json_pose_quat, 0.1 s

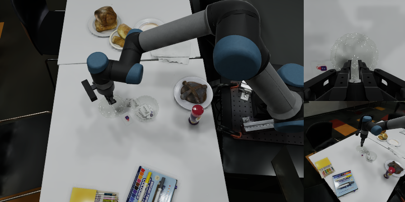R 727 46 72, 0 0 -100, 57 -82 0, 13. Camera 505 546 1060, 3 -46 -89, -100 -7 0
{"arm": {"position": [0.727, 0.046, 0.072], "rotation": [0.001, 0.954, 0.298, -0.001], "gripper": 0.013}}

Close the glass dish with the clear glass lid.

{"arm": {"position": [0.727, 0.047, 0.092], "rotation": [0.002, 0.954, 0.298, 0.002], "gripper": 0.000}}
